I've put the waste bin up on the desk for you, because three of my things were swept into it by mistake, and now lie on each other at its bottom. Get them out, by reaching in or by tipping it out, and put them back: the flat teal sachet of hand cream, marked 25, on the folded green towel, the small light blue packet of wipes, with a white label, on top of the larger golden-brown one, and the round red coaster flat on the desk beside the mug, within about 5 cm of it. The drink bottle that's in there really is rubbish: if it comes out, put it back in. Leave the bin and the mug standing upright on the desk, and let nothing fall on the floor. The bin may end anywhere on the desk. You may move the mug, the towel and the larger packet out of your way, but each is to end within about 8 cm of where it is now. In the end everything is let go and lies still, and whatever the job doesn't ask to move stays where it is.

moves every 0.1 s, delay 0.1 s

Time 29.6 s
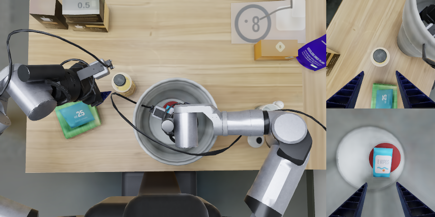C586 R522758255496600509536493593061e582666243 L460707283546586522543500410067e387641218

R503499502
R504500501
hold
hold
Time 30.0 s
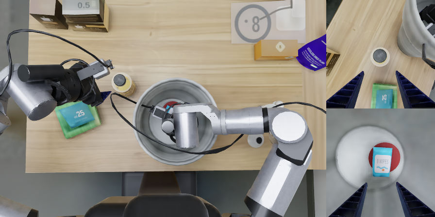C586 R523758255496600509536493593061e580660245 L460707283546586522543500410067e387641218

hold
hold
hold
hold
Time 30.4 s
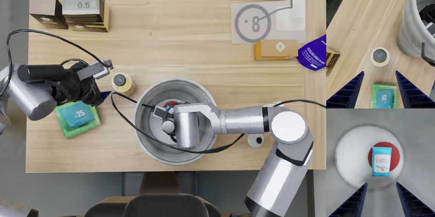C586 R523758255496600509537493593061e579657245 L460707283546586522543500410067e387641218

hold
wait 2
R500502500
R500505500
R500506501
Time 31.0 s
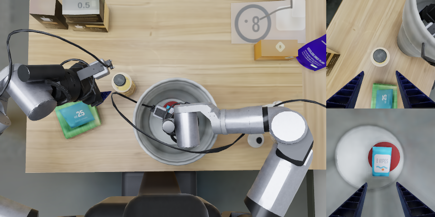C586 R523758255496599509537493593061e579657245 L460707283546586522543500410067e387641218

R500507500
R499508500
R500507500
R500507500
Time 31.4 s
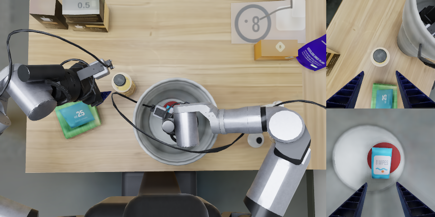C586 R523760255496599509537493593061e579659246 L460707283546586522543500410067e387641218

R500508500
R500507499
R500507500
R500507500
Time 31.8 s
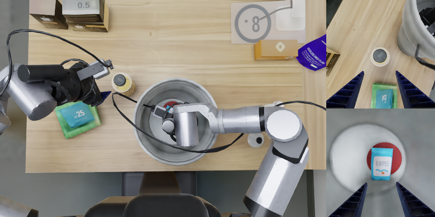C586 R523763256496599509537493593061e578660246 L460707283546586522543500410067e387641218

R500507500
R500507500
R500508500
R500507499
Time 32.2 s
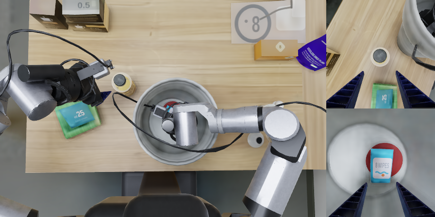C586 R523765256496599510537493593061e578661246 L460707283546586522543500410067e387641218

R500507499
R500507500
R500507500
R500507500
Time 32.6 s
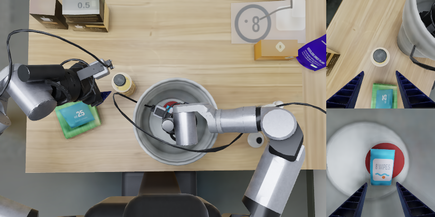C586 R523768256496599509537493593061e577663246 L460707283546586522543500410067e387641218

R500508499
R500507499
R500507499
R500507500
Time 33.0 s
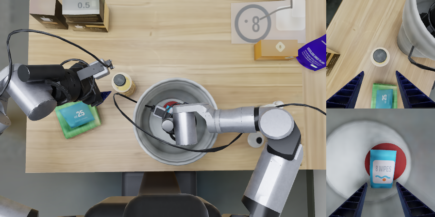C586 R523770256496599509537493593061e577665246 L460707283546586522543500410067e387641218

R500507499
R500506500e502509498
R500505499e503509498
R500505499
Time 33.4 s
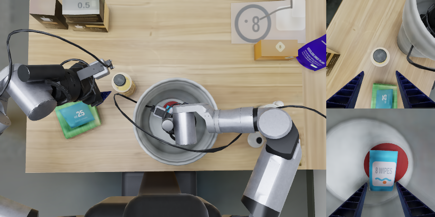C586 R523772256496599509537493593061e577667245 L460707283546586522543500410067e387641218

R500504500
R499505500
R499505500
R500505499
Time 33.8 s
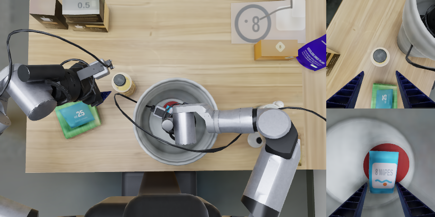C586 R523773256496599509537493593061e577668245 L460707283546586522543500410067e387641218

R500505500
R500505499
R500505499
R500500500
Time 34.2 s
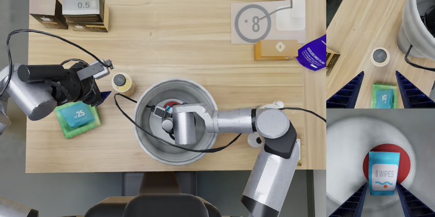C586 R523775256496599509537493593061e577669245 L460707283546586522543500410067e387641218

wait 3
R500500500500500500494
R500500500500500500494
R500500500500500500488
R500500499500500500488
R500500499500500500488
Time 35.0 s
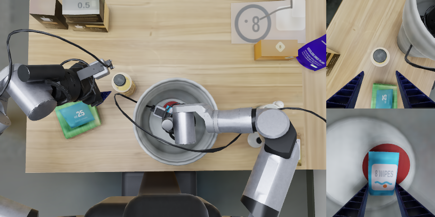C586 R523774256496599510537492593050e577669245 L460707283546586522543500410067e387641218

R500500500500500500488
R500500500500500500488
R500500500500500500488
R500500500500500500494
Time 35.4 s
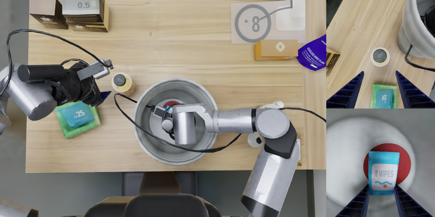C586 R523774256496599509537493593046e577669245 L460707283546586522543500410067e387641218

R500500500500500500494
R500500500500500500494
R500500500500500500504
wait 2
R501494499
R502488499
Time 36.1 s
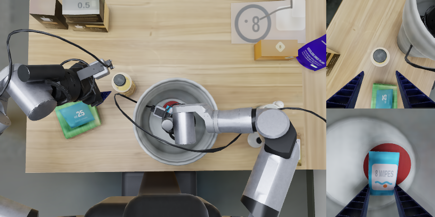C586 R523774256496600509537493593046e577668245 L460707283546586522543500410067e387641218

R502480500
R502476500
R501467501
R500459502
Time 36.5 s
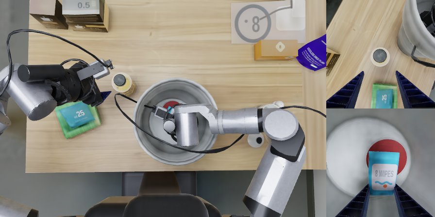C586 R525766255497600509537493593046e579663245 L460707283546586522543500410067e387641218

R498446503
R498437502
R498432504
R498433504
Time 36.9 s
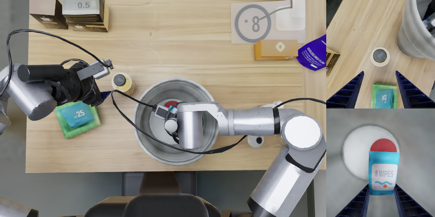C586 R525744254497600508538494592046e583650243 L460707283546586522543500410067e387641218

R499433503502503500500
R501433503502506500500
R504433503502511501500
R506433503501515501500
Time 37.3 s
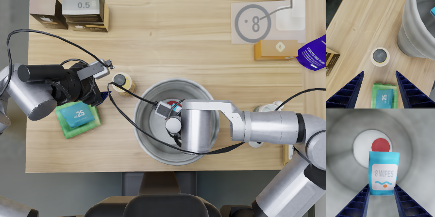C586 R526717254498600508544494590046e586635238 L460707283546586522543500410067e387641218

R522443505501519501500
R538453508502523501500
R553474509501524500500
R559490510501522500500
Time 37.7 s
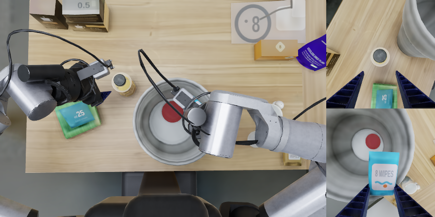C586 R538696255500600509568493573046e594627229 L460707283546586522543500410067e387641218

R564505504499523500500
R564512501499522500500
R561521494499517500500
R558527488499512500500
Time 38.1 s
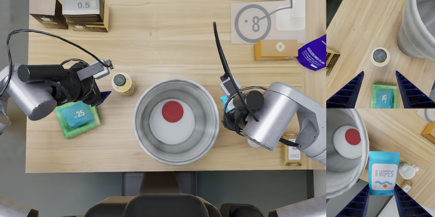C586 R564698257502600509587494549046e608629213 L460707283546586522543500410067e387641218

R553534481499508500500
R549538478499507500500
R546541474499506500500
R545541473499506500500
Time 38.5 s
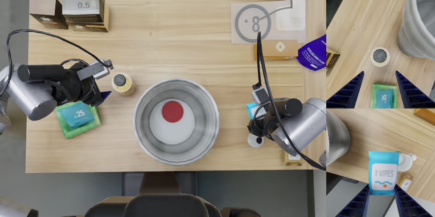C586 R585712250503600509592494538046e616632195 L460707283546586522543500410067e387641218

R544542472499506500500
R544542473499506500500
R544542472499506500500
R545541474499507500500
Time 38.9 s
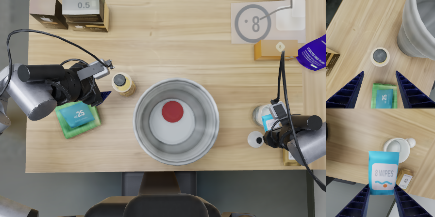C586 R603729240503600509595494531046e618632182 L460707283546586522543500410067e387641218

R546541473499507500500
R547541473499507500500
R547541473499507500500
R546541474499507500500
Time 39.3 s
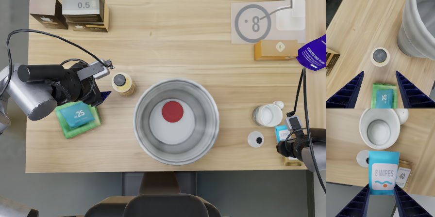C586 R622746230503600508597495523046e618632178 L460707283546586522543500410067e387641218

R542536475499506499500
R539532477499505499500
R531526483499504499500e502508519
R527521485499504499500
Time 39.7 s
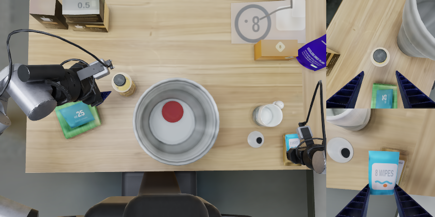C586 R637761221503600508599495516046e619635183 L460707283546586522543500410067e387641218

R517514491
R513508494
R506503498
R503501499
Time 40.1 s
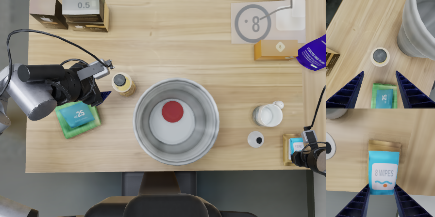C586 R643766218504600507599495513046e620638187 L460707283546586522543500410067e387641218

hold
hold
R500502498
R500504496
R500505495
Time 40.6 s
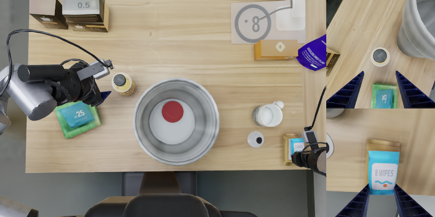C586 R644766217504600507599495513046e620638187 L460707283546586522543500410067e387641218

R499505496
R500505497
R500504498
R501505498
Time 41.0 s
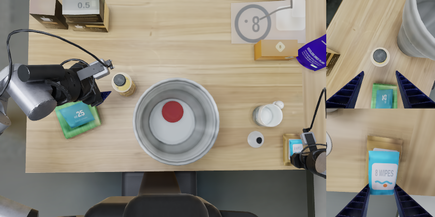C586 R643768216504600507599495513046e620639188 L460707283546586522543500410067e387641218

R501506499
R501505499
R500504500
R500504500
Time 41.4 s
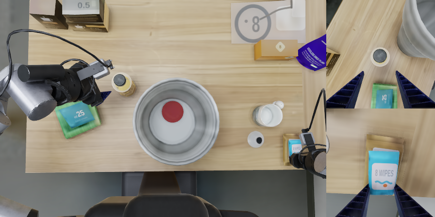C586 R643770215504600507599495513046e620640189 L460707283546586522543500410067e387641218

R500500500
R500500500
hold
hold
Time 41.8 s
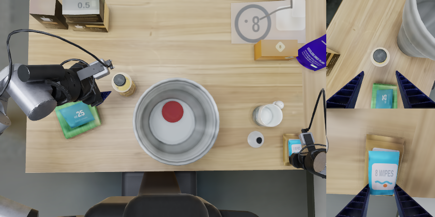C586 R644770215504600507599495513046e620641190 L460707283546586522543500410067e387641218

R500499500500500500517
R500498500500500500517
R499499500500500500512
hold
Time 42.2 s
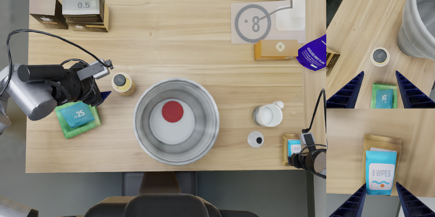C586 R644770215505600507599494513061e620640189 L460707283546586522543500410067e387641218

R498500501
hold
hold
hold
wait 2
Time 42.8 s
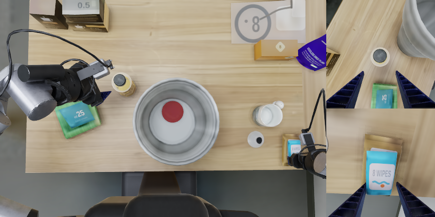C586 R644770215504600507599495513062e620640189 L460707283546586522543500410067e387641218

hold
R499497501
R498494500
R499488501500500500540
R500485501500500500540
R499471503501500500528
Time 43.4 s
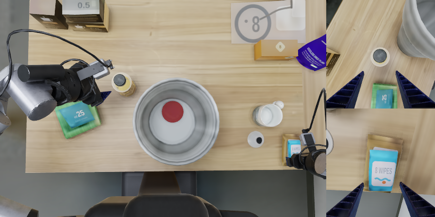C586 R643767215504600507599495513085e620638186 L460707283546586522543500410067e387641218

R497458503500500500509
R484452512500491499500
R470451519500482499500e488472481
R457457525500476500500e489477489
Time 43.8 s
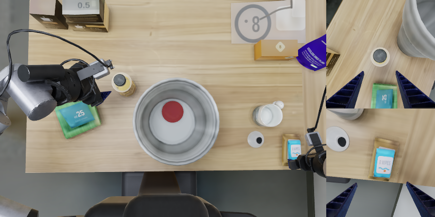C586 R638750218504600506598495521103e617630177 L460707283546586522543500410067e387641218

R454463522499473499500
R452465524499472499500
R453464525499472499500
R453464526500472499500
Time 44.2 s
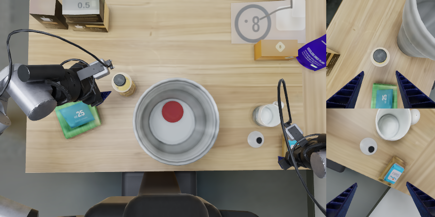C586 R619734227503600505582495557103e614624174 L460707283546586522543500410067e387641218

R453464526500472498500
R452464527499472499500
R452464527499472499500
R453464527500472499500
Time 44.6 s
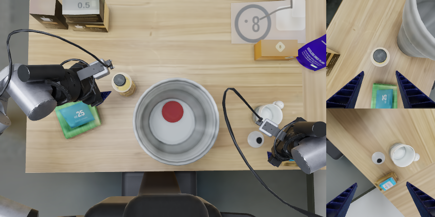C586 R600719237502600503553496585103e616626180 L460707283546586522543500410067e387641218

R452464526500472499500
R451465526500472499500
R450466527500472499500
R447470524500472499500
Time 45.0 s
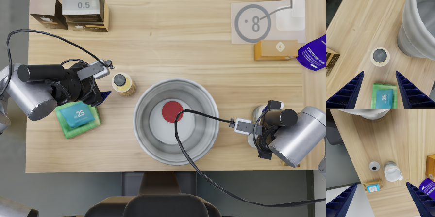C586 R579705247503600502514497599103e616632198 L460707283546586522543500410067e387641218

R444474522500473500500
R441481518500474500500
R439485516501474499500e462492548
R439490513501474499500e457485541
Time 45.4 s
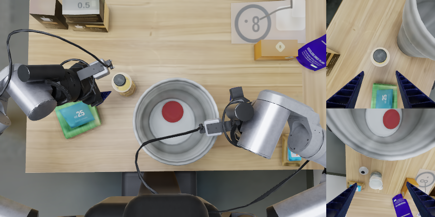C586 R556696255503600503474498596103e605637222 L460707283546586522543500410067e387641218

R439494511501476498500
R440505509501474498500
R441513509501471498500
R456533507500472499500e468503518
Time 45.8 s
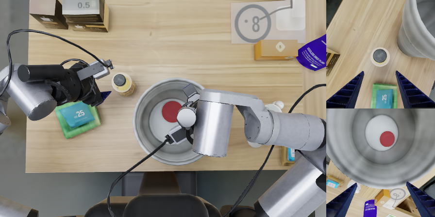C586 R530696259504600506438498578103e587634237 L460707283546586522543500410067e387641218

R470550506500474499500e481509511
R488560503501476497500
R494564499500477498500
R499567497499482499500
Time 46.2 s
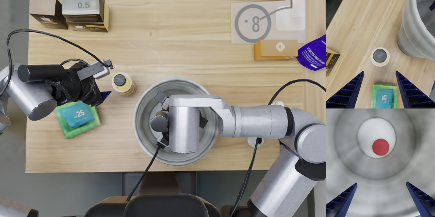C586 R519716262503599510413498548103e578640244 L460707283546586522543500410067e387641218

R500567497499487499500
R501566496499490499500
R502564499500490498500
R503557501500492498500e479507507
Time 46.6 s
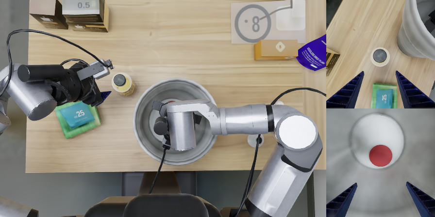C586 R517743262501599510405498530103e576647246 L460707283546586522543500410067e387641218

R502551500500494499500e484518506
R502540501500496499500
R502534499499497499500
R500522501
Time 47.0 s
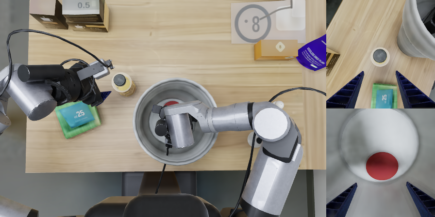C586 R517762262502599510402499521103e570653248 L460707283546586522543500410067e387641218

R501515500
R501507500
R501503500
hold
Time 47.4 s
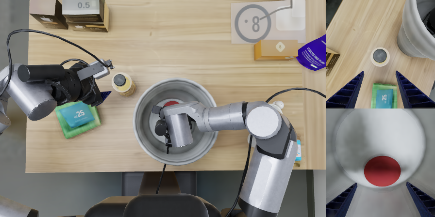C586 R517766261502599510402500520103e568656249 L460707283546586522543500410067e387641218

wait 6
R500503500
R499506500
R499506500
R499505501
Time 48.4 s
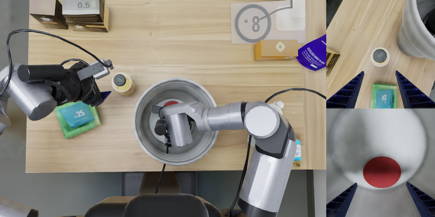C586 R517768262502599510402500521103e567657249 L460707283546586522543500410067e387641218

R499506501
R500505500
R500505500
R500506501
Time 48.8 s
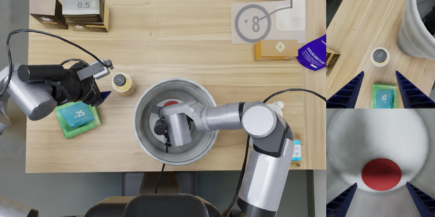C586 R516770262502599510402500521103e566658249 L460707283546586522543500410067e387641218

R500506500
R500506500
R500506500
R501505500
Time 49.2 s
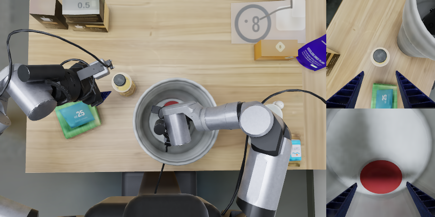C586 R516772262502599510402500521103e566660249 L460707283546586522543500410067e387641218

R500504500
R500503501
R500503501
R501504500
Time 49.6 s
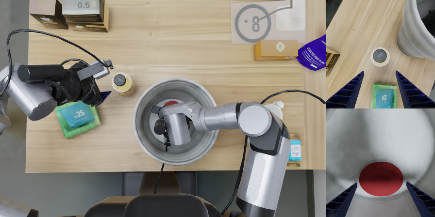C586 R516774262502599510402500521103e565661249 L460707283546586522543500410067e387641218

R500504500
R500504500
R500500500
R500500500
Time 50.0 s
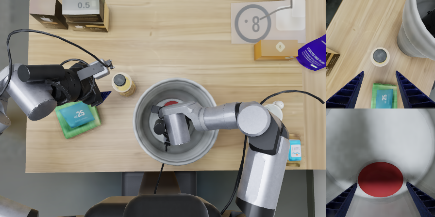C586 R516775262502599510402499521103e565662249 L460707283546586522543500410067e387641218

R500499500
R501498500
R501499500
R500501500
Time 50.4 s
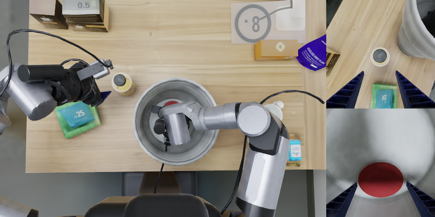C586 R516775262502599510402500521103e565662249 L460707283546586522543500410067e387641218

R500502500
R500502500500500500494
R501502500500500500494
R501502500500500500488
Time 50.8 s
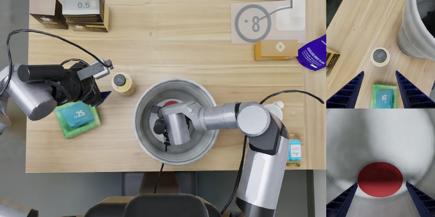C586 R516775262502599510402499521100e565662249 L460707283546586522543500410067e387641218

R502500499500500500488
R502500499500500500488
R502498499500500500488
R502498499500500500494
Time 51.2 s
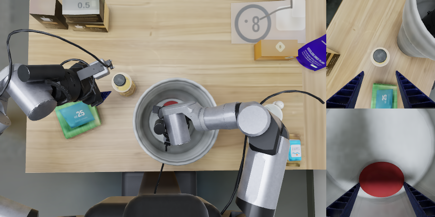C586 R516775262501599510402499520091e565662249 L460707283546586522543500410067e387641218

R501499499500500500494
R500499500500500500494
R501499501500500499504
hold
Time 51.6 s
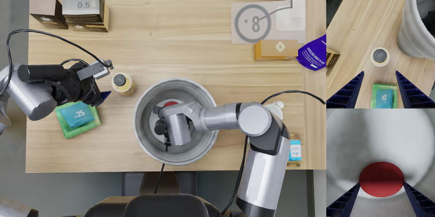C586 R516775262501600510402499521091e566662249 L460707283546586522543500410067e387641218

R500498502
hold
hold
hold
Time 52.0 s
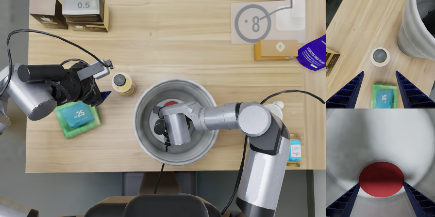C586 R516774262502599510402500521091e565661249 L460707283546586522543500410067e387641218

hold
R501494500
R502487500
R503480500
R503477500500501501500
R504466500500507501500
